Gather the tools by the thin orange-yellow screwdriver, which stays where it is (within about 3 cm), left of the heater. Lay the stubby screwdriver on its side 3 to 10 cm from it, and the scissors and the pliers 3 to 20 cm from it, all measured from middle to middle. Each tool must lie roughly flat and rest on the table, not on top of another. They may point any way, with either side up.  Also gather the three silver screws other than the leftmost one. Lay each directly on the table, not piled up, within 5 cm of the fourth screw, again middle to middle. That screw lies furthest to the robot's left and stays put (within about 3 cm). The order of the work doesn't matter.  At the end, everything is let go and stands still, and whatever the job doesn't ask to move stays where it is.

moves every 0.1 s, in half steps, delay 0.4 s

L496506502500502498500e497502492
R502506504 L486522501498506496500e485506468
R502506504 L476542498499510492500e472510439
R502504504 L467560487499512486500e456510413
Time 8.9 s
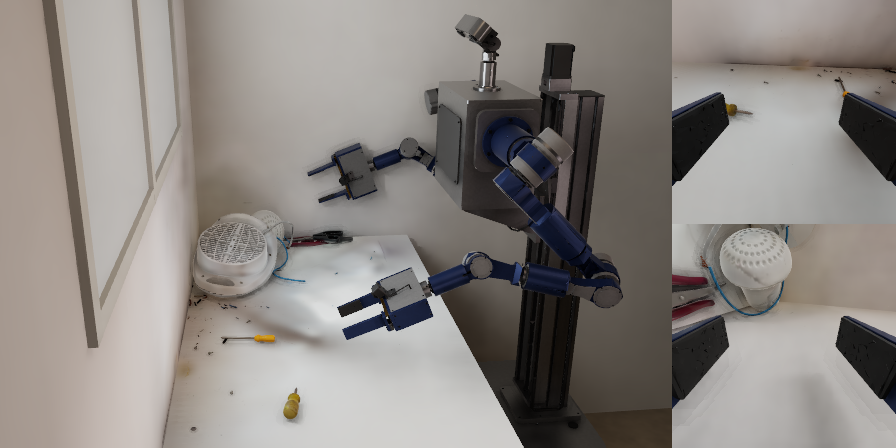C520 R482666796407535492466406494086e615668779 L502680599407537492490496599087e644666611

R502504504 L459566466498512482500e442506396
R502504502 L456562439496508480500e431498387
L452550413496504480500e427486386
L451532391496498483500e426476390
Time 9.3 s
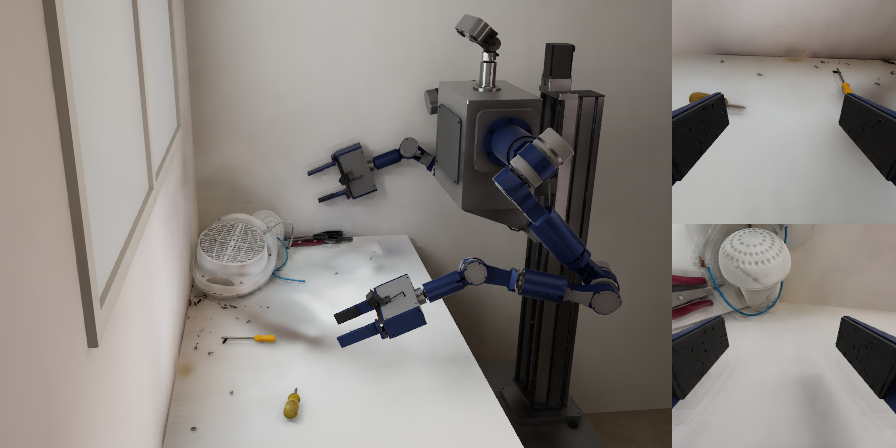C520 R482666796407535492466406494086e615668779 L499687599409542497495495600087e640667603

L451510381495492485500e431466401
L457492385495490489500e440464418
L465482406495492493500e454468439
L480484440496496496500e471478463
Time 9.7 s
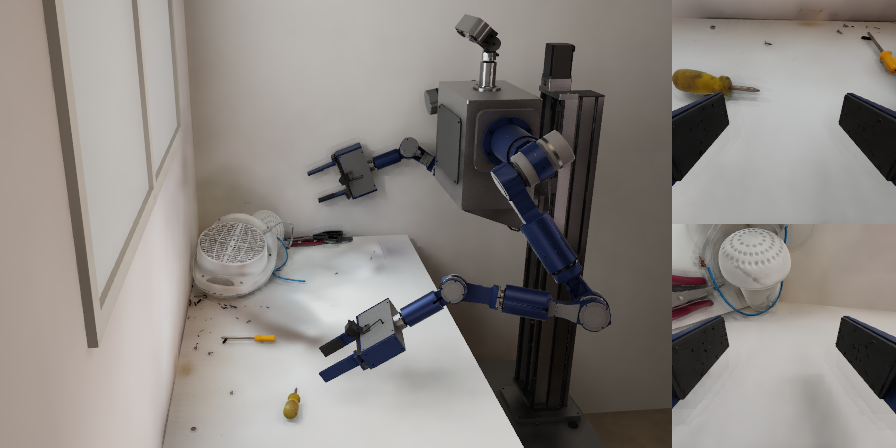C520 R482666796407535492466406494086e615668779 L489701583417556500498496600087e625665579

L490490475e489490485
L495494491
L497496494
L499496494
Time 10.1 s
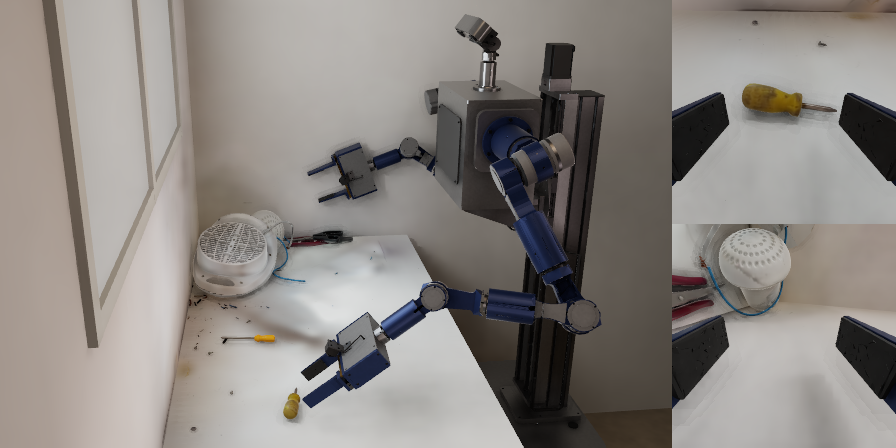C520 R482666796407535492466406494086e615668779 L483700566421562495493498600087e616660566

L499498494
L497498494
L498498496
hold
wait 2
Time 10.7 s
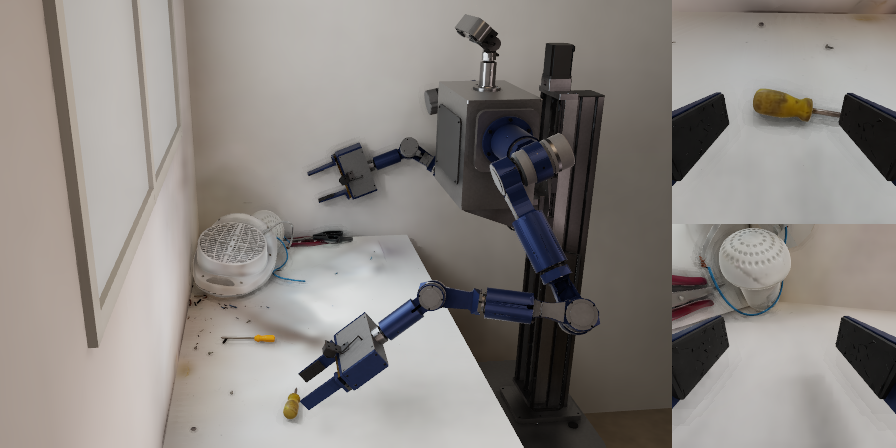C520 R482666796407535492466406494086e615668779 L482700564422562495492498600087e615658564

hold
L494508499499510492500
L488518499500522482500
L484520494500528480500
L484520494498528480500
L490510497499514488500
L490504497500504496500
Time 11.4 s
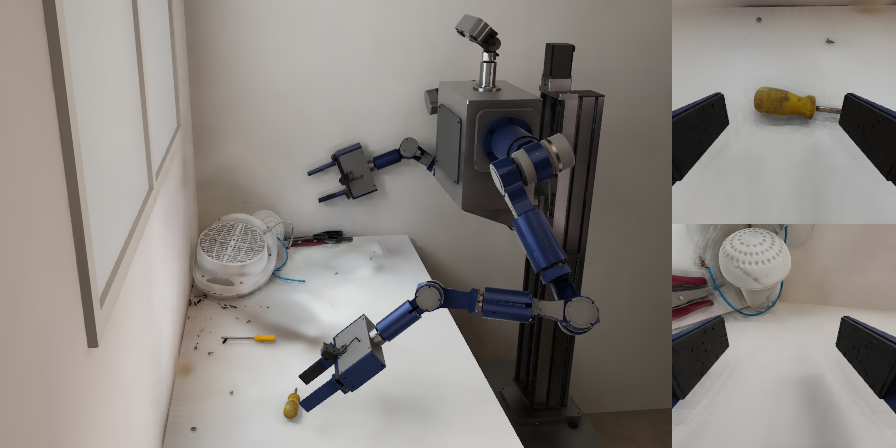C520 R482666796407535492466406494086e615668779 L482701564425566498497499600087e612654560

L490514501500504496500
L486514501
L486512503
L492506501500500500460
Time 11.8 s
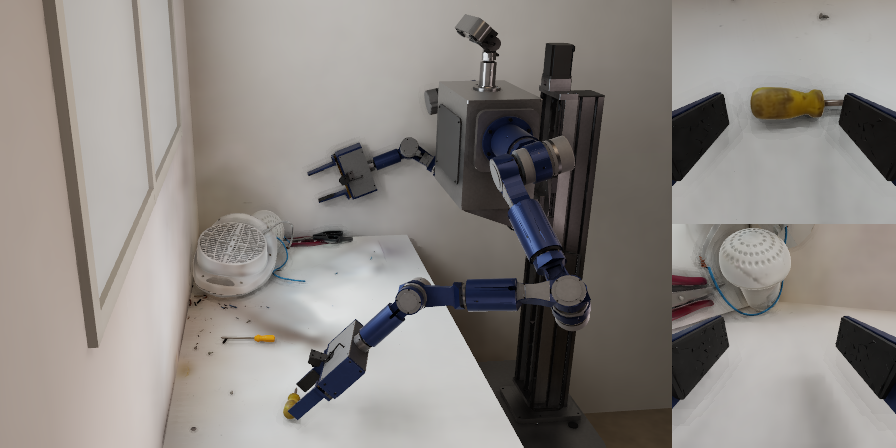C520 R482666796407535492466406494086e615668779 L479705563433574509512500599087e602640547

L498502500500500500460
L500500500500500500460
L500500500500500500460
L500500500500500500460
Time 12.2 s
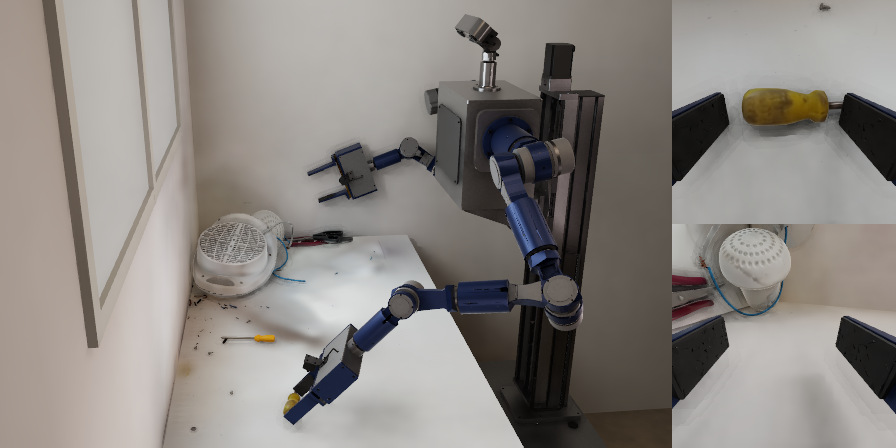C520 R482666796407535492466406494086e615668779 L477707564434575510514499599076e599640546

L500500502500500500460
L504488502
L510476501
L496456522500484500490
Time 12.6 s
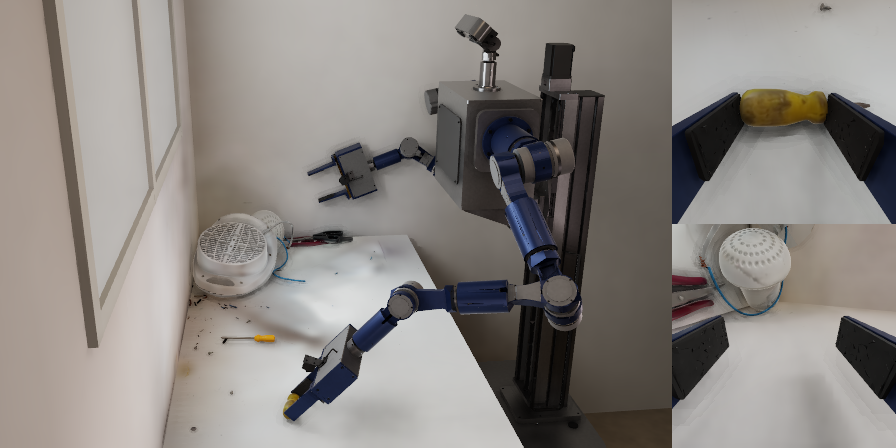C520 R482666796407535492466406494086e615668779 L477707564434575510514499599062e599640546

L481440546500468500490
L470426557500464502490
L470426555500464502490
L468424555500464502490
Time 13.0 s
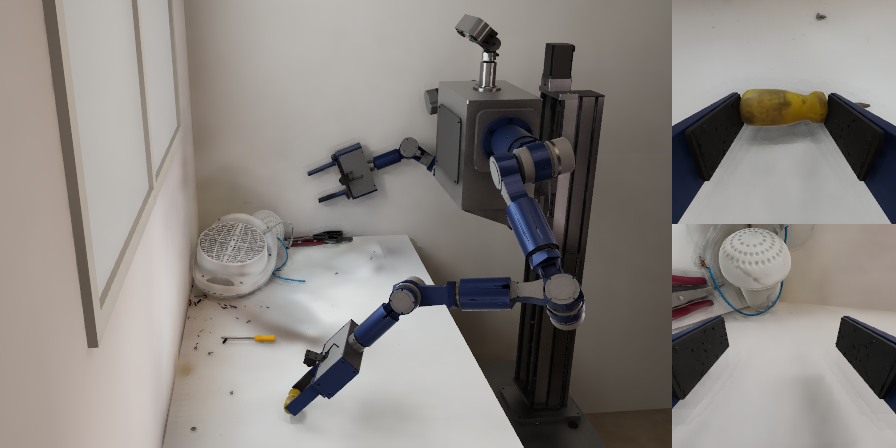C520 R482666796407535492466406494086e615668779 L478704564434575508511499599062e599641547

L468424555500464502490
L479452532500480502490
L491482511
hold
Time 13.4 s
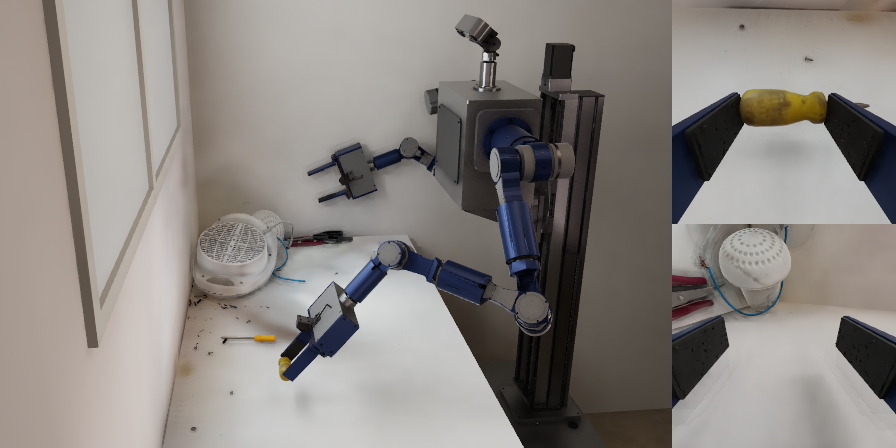C520 R482666796407535492466406494086e615668779 L473690575435575490485499599062e588652557

hold
hold
L496508502500496500490e497508512
L483534510502486498490e482522538
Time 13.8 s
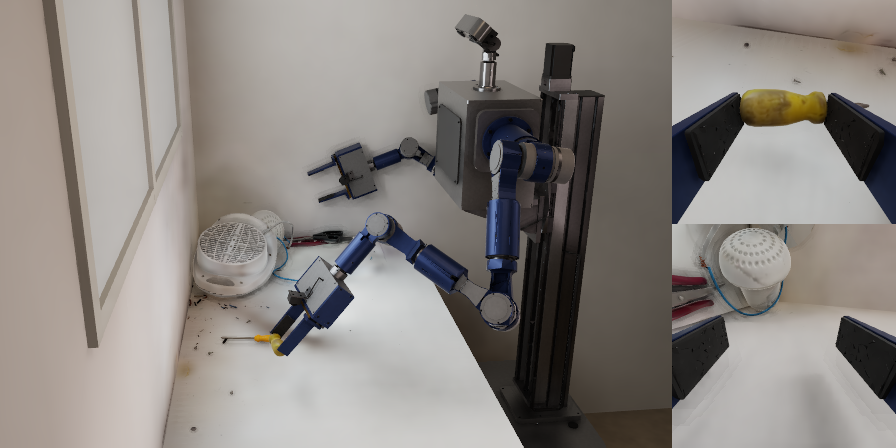C520 R482666796407535492466406494086e615668779 L470682581436575483473499596062e576656566

L467562529504478498490e467536573
L456576556504474498490e454542604
L453572586502474498490e443536625
L453552610500478500490e441524633
L454528618498486502490e445510625
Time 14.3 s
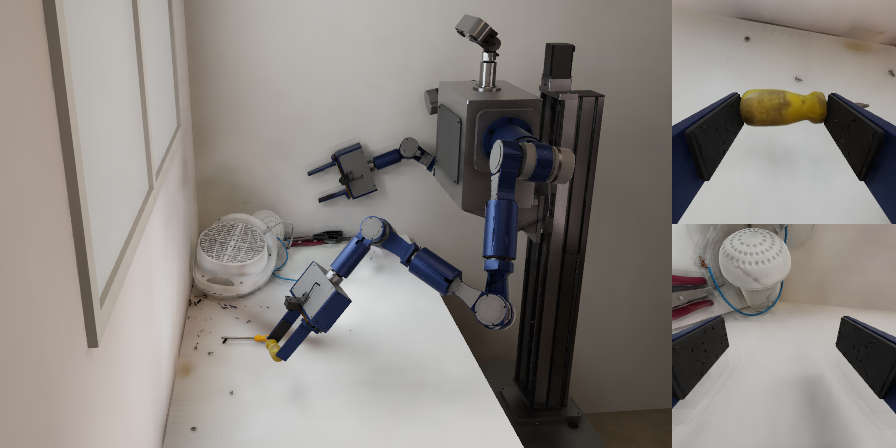C520 R482666796407535492466406494086e615668779 L467688582438576479466499594062e573659572

L464508605496492504490e458498602
L477496570496496504490e475496566
L491496527e489498527
L498498504
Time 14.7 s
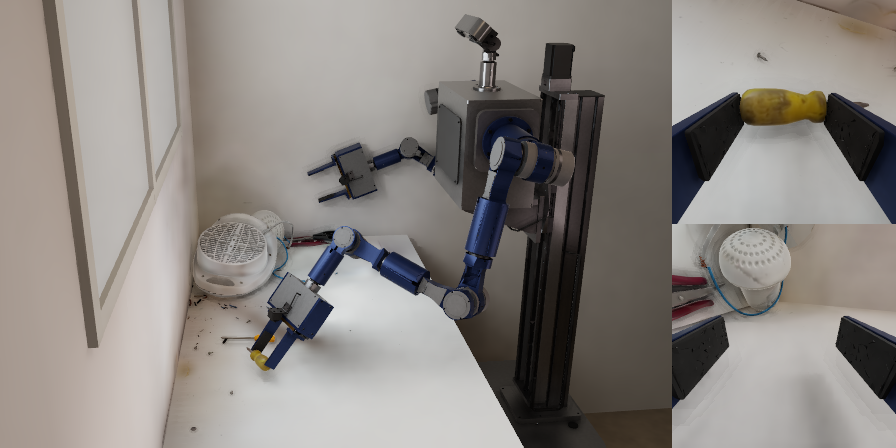C520 R482666796407535492466406494086e615668779 L458701600443576469450499587063e563665595

hold
hold
hold
L500506500
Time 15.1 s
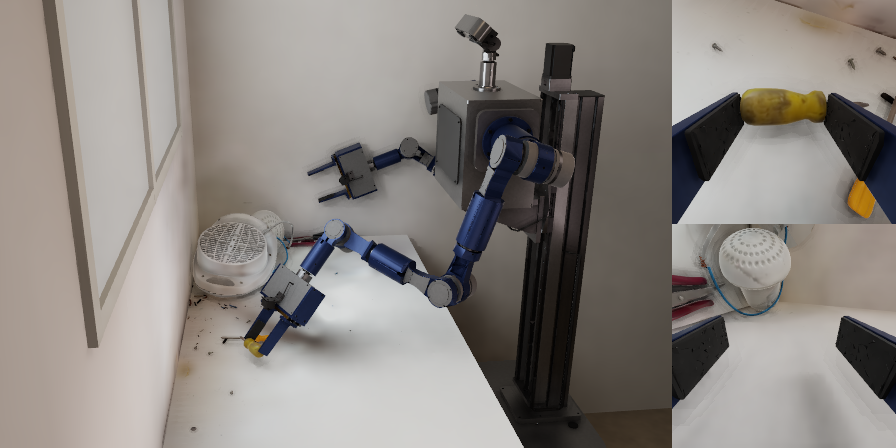C520 R482666796407535492466406494086e615668779 L454701612443575466448500585063e558665607

L500514500
L500516500
L500514500
L500508500
L500508500
L500510500
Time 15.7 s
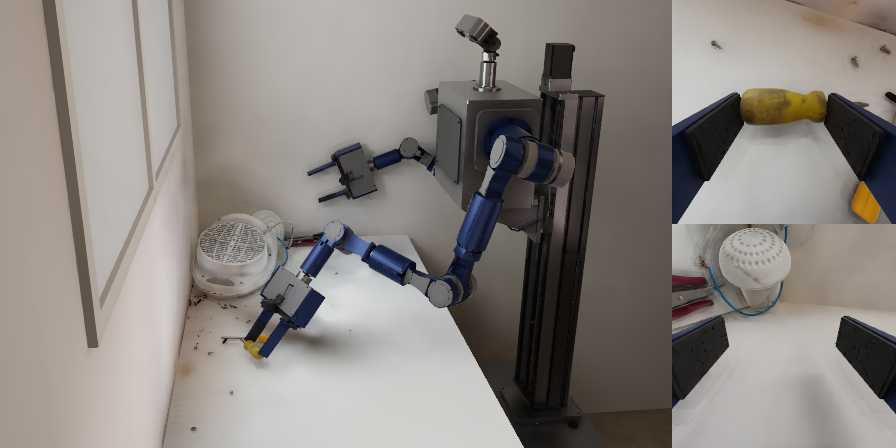C520 R482666796407535492466406494086e615668779 L454703612443575465448500585062e559665607

L500510500
L500508500
L500508500
L500504500500500500517
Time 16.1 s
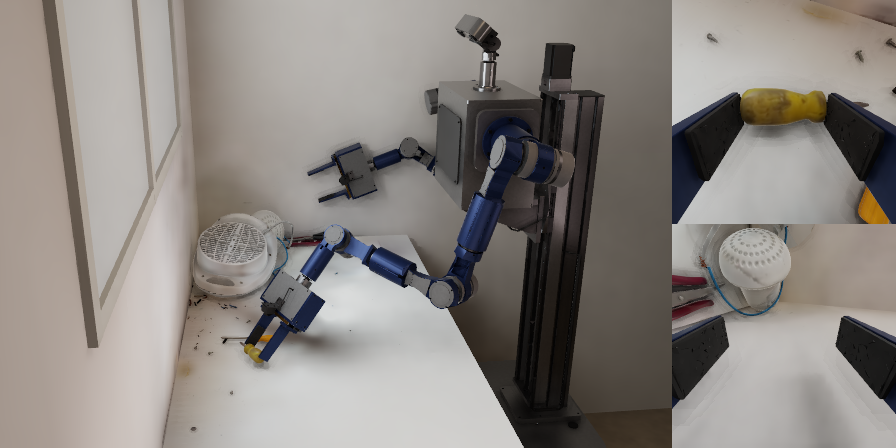C520 R482666796407535492466406494086e615668779 L454705612443575465448500585062e559666607

L500502500500500500517
L500500500500500500511
hold
hold
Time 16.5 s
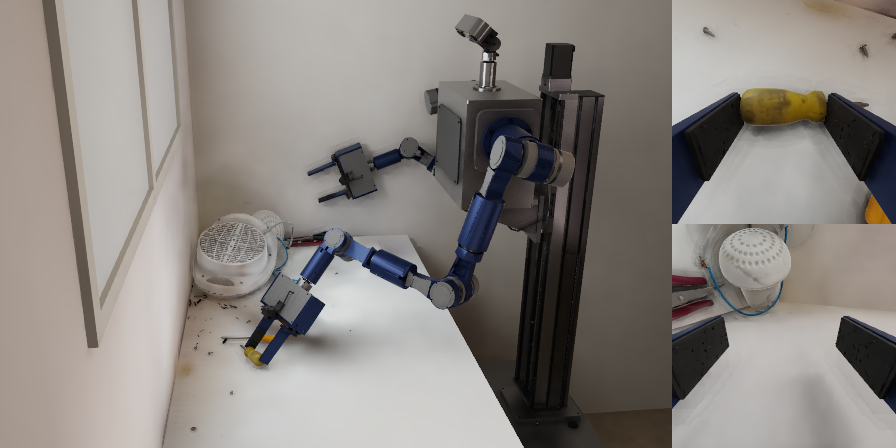C520 R482666796407535492466406494086e615668779 L454707612443575465448500585065e560666607

hold
L506486503
L511470507
L508480505
L502494502
hold
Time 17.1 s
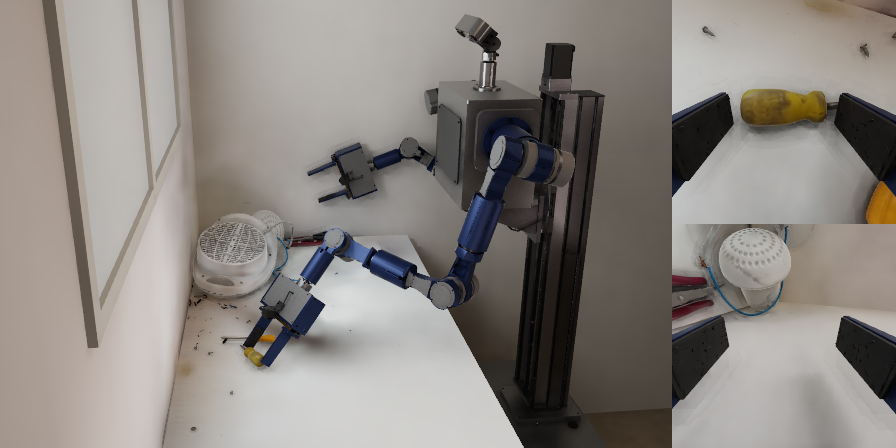C520 R482666796407535492466406494086e615668779 L454706612443575465448500585080e560666607

hold
L487484505500510502487
L475468510500518502487
L471470509500518502480
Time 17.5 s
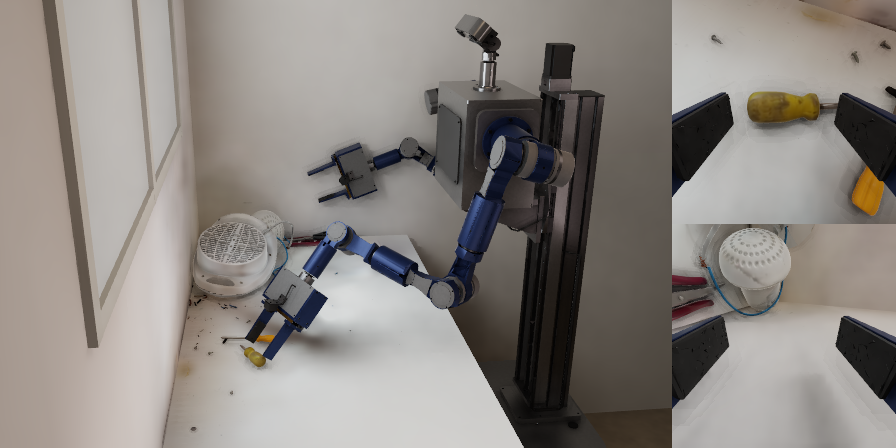C520 R482666796407535492466406494086e615668779 L455703613443575465448499585080e559666607

L473482509500518502483
L475486508500516502492
L475486508500516502500
L483490504500512502500
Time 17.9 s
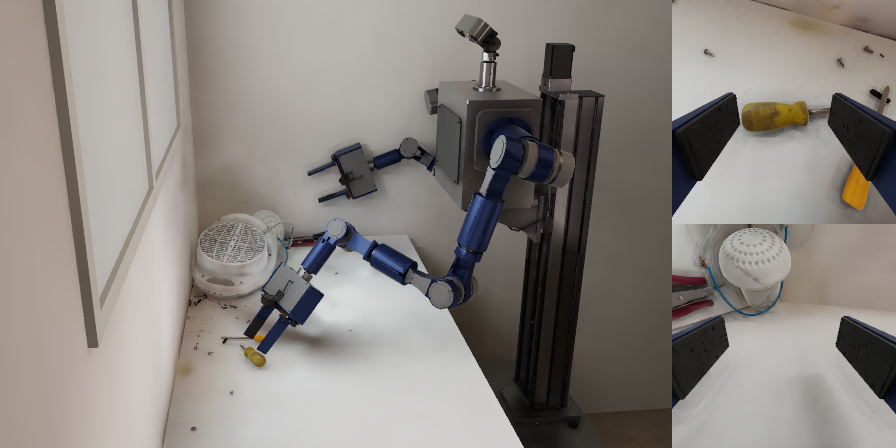C520 R482666796407535492466406494086e615668779 L452700614440574470455500589064e558665605

L483496504500512502489
L475498508500516502489
L471496507500516504495
L473498507500516504500
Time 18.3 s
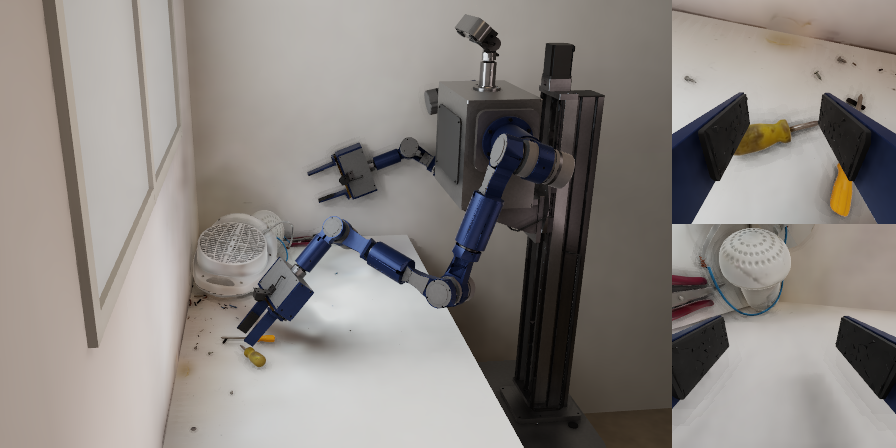C520 R482666796407535492466406494086e615668779 L447697616436573477466499594053e557663602

L483500504500510500500
L484502502500510500492
L475504506500514502492
L473508505500514502500
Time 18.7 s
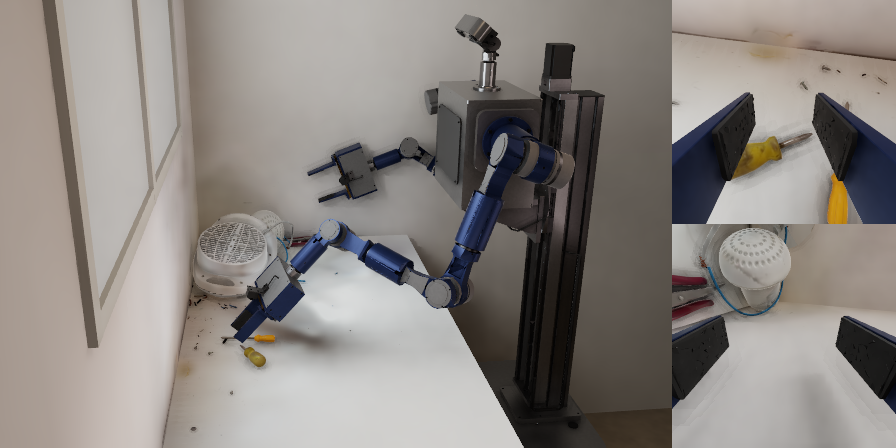C520 R482666796407535492466406494086e615668779 L442696618432572485477499597044e556662598

L475506506500512502500
L481504504500510502500
L484506502500508500500
L484510502500506500500
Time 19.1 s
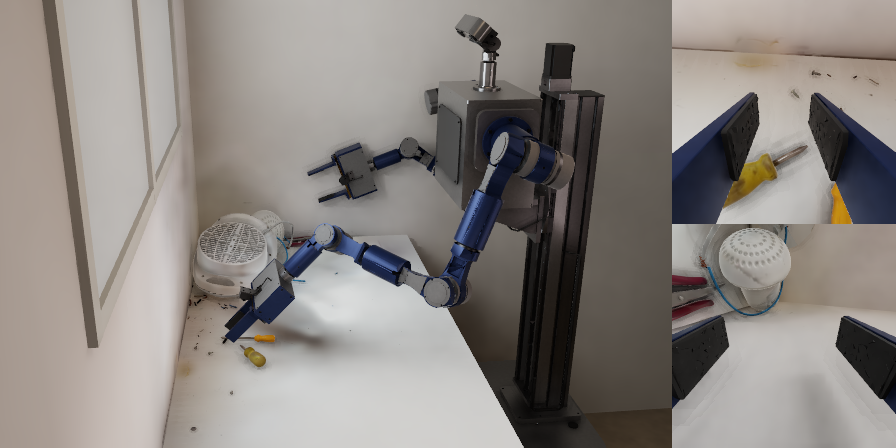C520 R482666796407535492466406494086e615668779 L438697619430571491486499599038e554660596

L483510504
L488508503498504502500
L488506503500506502500
L490506503
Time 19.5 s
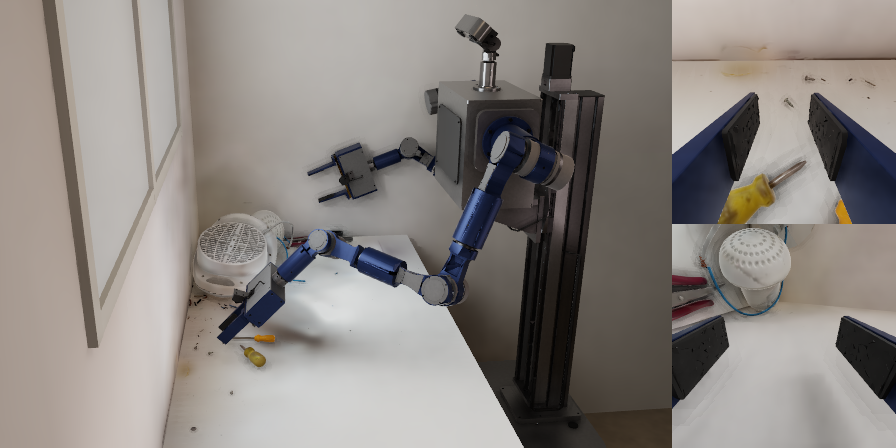C520 R482666796407535492466406494086e615668779 L434699620429571496493499600037e553658594

L490506503500504500500
L490506503
L494502501
L496502502
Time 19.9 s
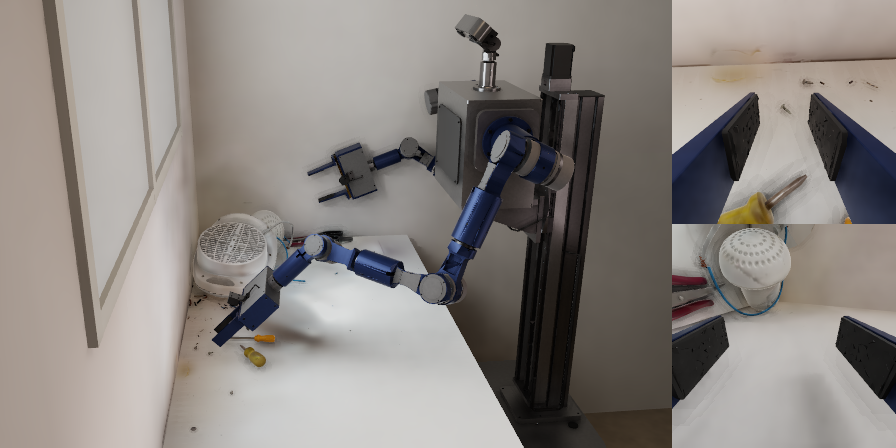C520 R482666796407535492466406494086e615668779 L431700621429570498496499600037e552657594

L494504501500502500500
L492506501
L492506501
L494506503500502500500
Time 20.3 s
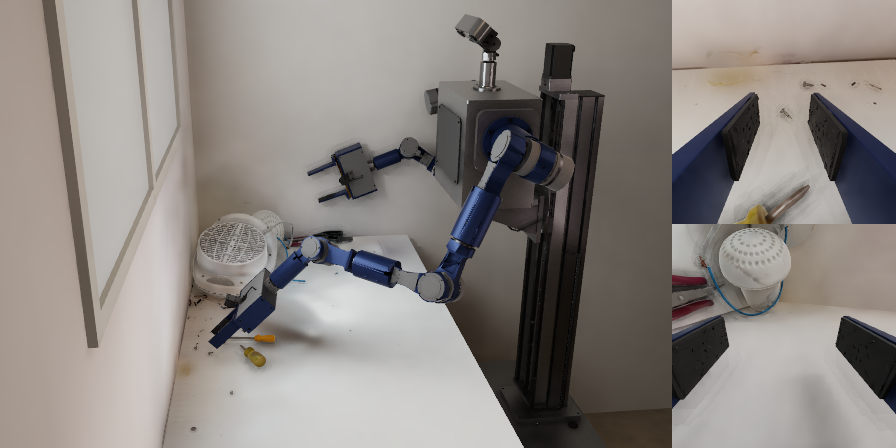C520 R482666796407535492466406494086e615668779 L430701621429570499497499600037e551657594

L494506503
L494506501500502500500
L492504501
L492504501500502502500
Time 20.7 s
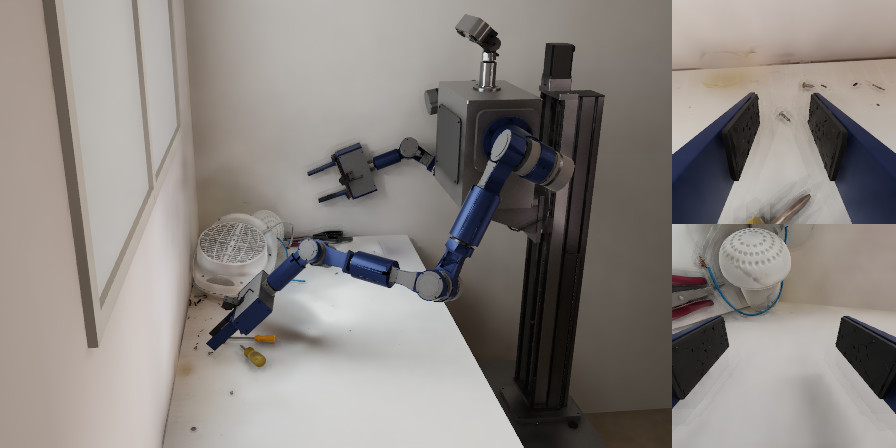C520 R482666796407535492466406494086e615668779 L428703621429570499498499600037e550656594

L494504501
hold
hold
hold
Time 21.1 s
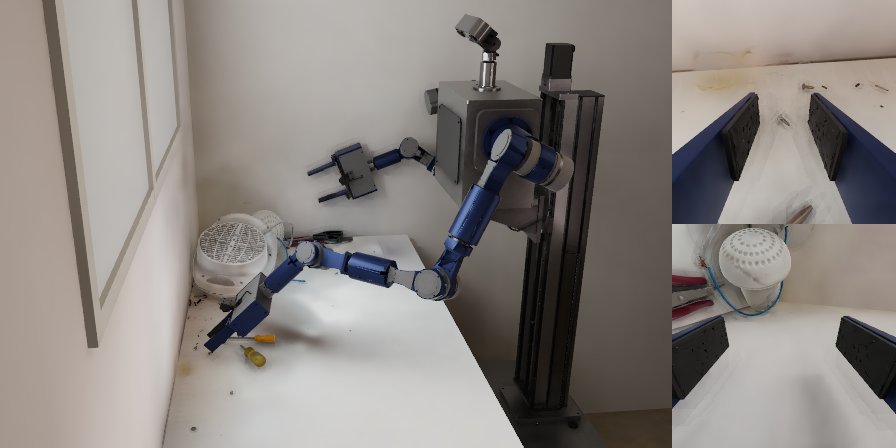C520 R482666796407535492466406494086e615668779 L427704621428570500500499600037e549656595

hold
L500504500
L498508500
L498508500
L498504500
L498506500
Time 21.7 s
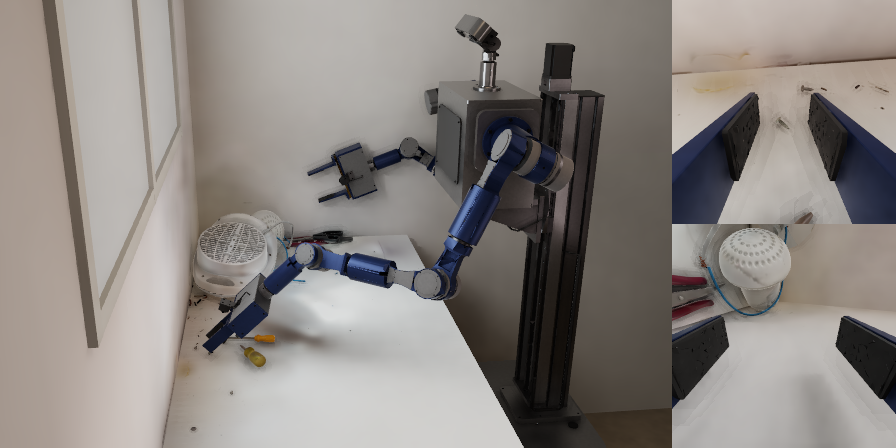C520 R482666796407535492466406494086e615668779 L426704622428569501500499600037e549656595

L498508500
L498508500
L498506500
L498506500
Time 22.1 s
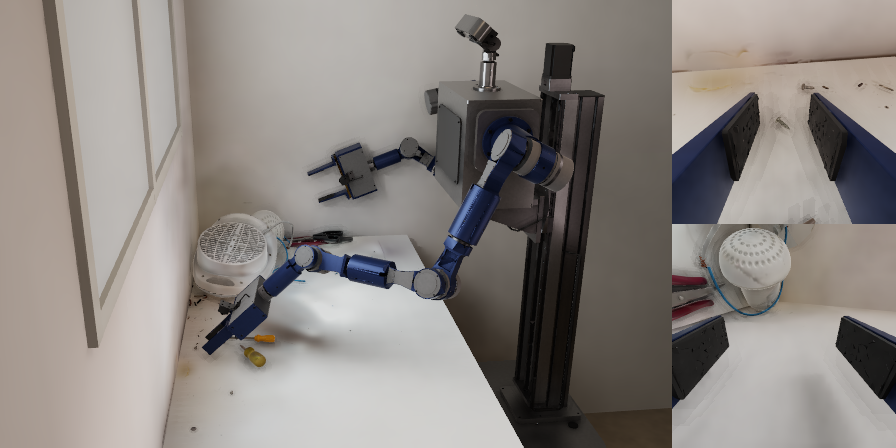C520 R482666796407535492466406494086e615668779 L426706622428569501500499600037e549656595

L498508500
L498508500
L500504498
L500504500
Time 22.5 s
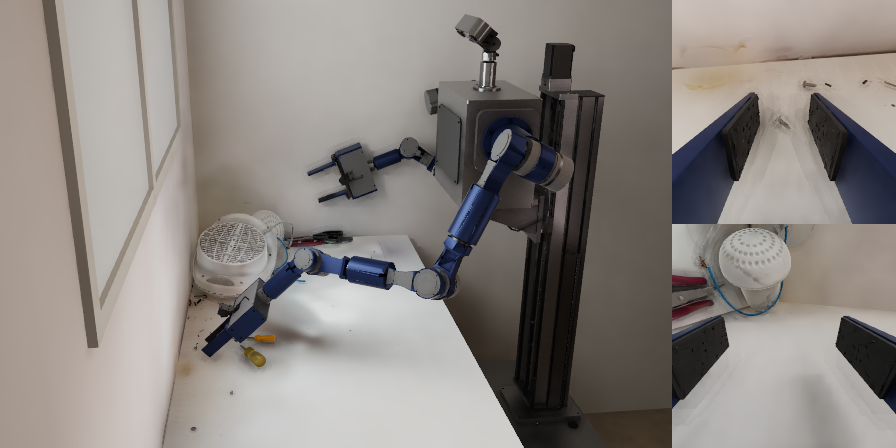C520 R482666796407535492466406494086e615668779 L425707622428569501501500600037e549656596

L500506500
L500508500
L500500500
L500500500
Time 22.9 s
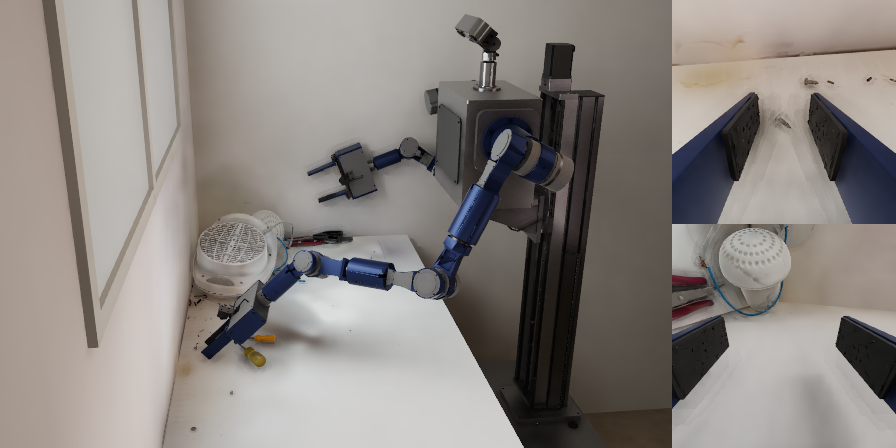C520 R482666796407535492466406494086e615668779 L425708621428569501501500600037e549656596

hold
hold
hold
L500504500
